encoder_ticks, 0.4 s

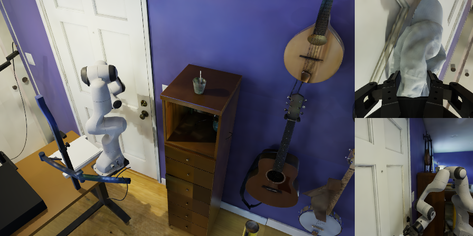R joints 46 10 3 -142 152 132 -55, -495 349 -411, -91 32 -28, -20 -91 -37, 43. Camera 1179 -681 856, -50 59 -64, 77 64 -1
2572,2166,2080,435,3773,3548,1424,43

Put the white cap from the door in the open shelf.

2576,2135,2085,405,3781,3550,1421,4
